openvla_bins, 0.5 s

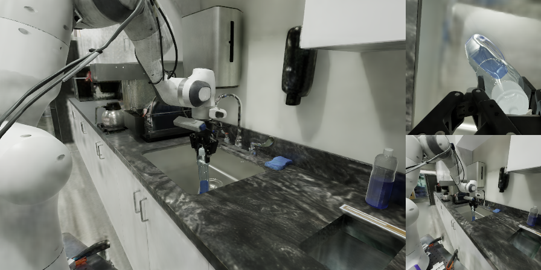R 1 95 923, 0 96 29, -70 -21 68, 45. Camera 411, 0 -96 -27

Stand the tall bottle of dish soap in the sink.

128 137 130 128 128 128 16
